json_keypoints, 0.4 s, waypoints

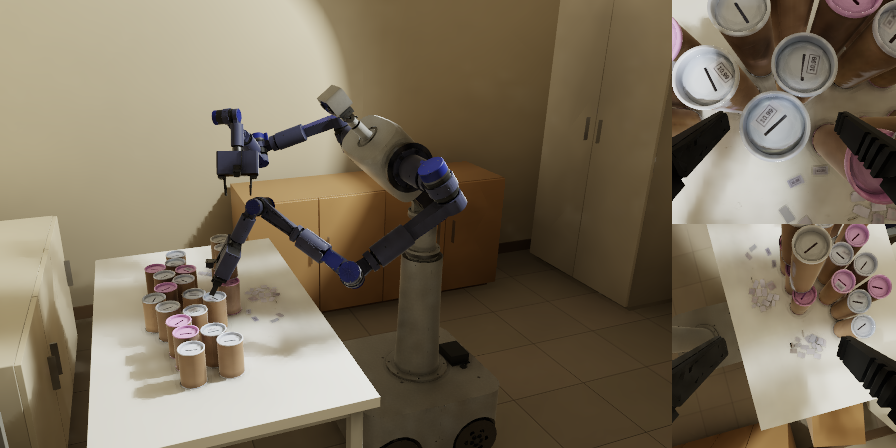R 636 -175 323, 11 41 -91, 97 -25 1, 82. L 791 192 143, 46 -10 -88, -21 -98 0, 81. Base. Camera 989 1879 949, -31 -89 -34, -94 33 0
{"right": {"points": [622.5, -223.4, 431.6, 586.8, -162.0, 322.4, 685.1, -187.7, 323.1]}, "left": {"points": [735.0, 204.1, 248.5, 780.0, 142.2, 143.1, 801.5, 241.0, 142.7]}, "base": [0.0, 0.0, 0.000]}

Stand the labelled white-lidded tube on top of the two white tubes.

{"right": {"points": [622.7, -223.9, 431.7, 586.7, -162.0, 322.7, 685.2, -188.2, 323.0]}, "left": {"points": [739.8, 211.4, 228.9, 782.9, 149.4, 122.6, 805.1, 248.9, 122.4]}, "base": [0.0, 0.0, -0.001]}
